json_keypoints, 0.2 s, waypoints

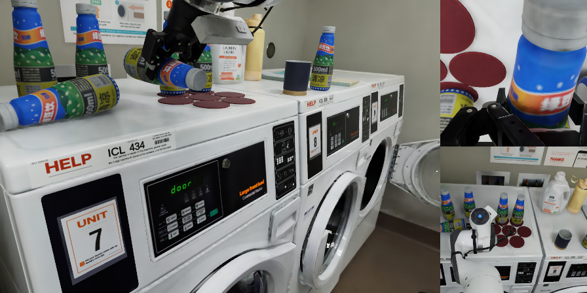R 718 21 74, 55 1 -83, -2 100 -1, 63. Camera 202 432 145, 61 -72 -33, -75 -66 5
{"arm": {"points": [651.1, 19.9, 173.9, 718.6, -20.8, 74.3, 716.6, 62.4, 73.8]}}

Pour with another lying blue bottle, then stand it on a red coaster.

{"arm": {"points": [631.7, -24.5, 190.1, 699.6, -43.6, 90.6, 694.2, -1.3, 88.0]}}
